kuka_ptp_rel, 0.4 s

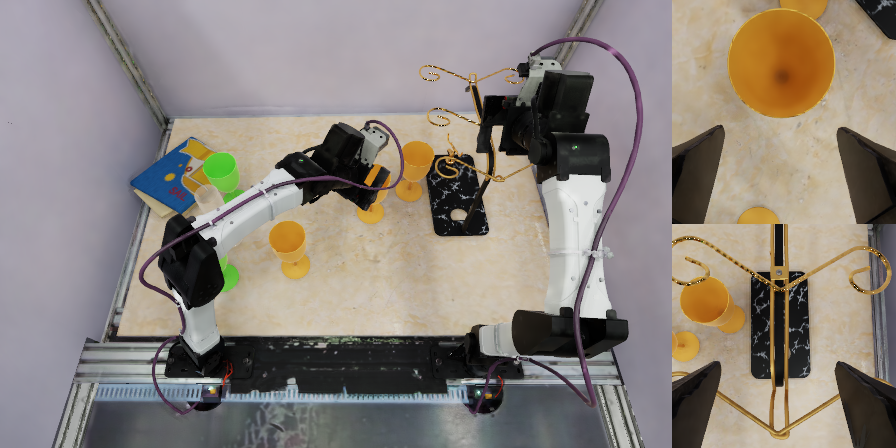R joints -3 80 102 -55 -2 -2, 364 -322 356, 83 0 -55, 0 -100 0, 86. L joints -44 107 98 -34 -2 0, 363 -44 188, 54 -49 -69, -68 -73 -1, 86. Camera -162 -15 954, 48 3 -87, 1 -100 -3

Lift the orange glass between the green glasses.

R: GRIP(86.8)
L: PTP_REL {A1 0.00, A2 0.02, A3 0.08, A4 0.00, A5 0.01, A6 0.02}
L: GRIP(86.8)
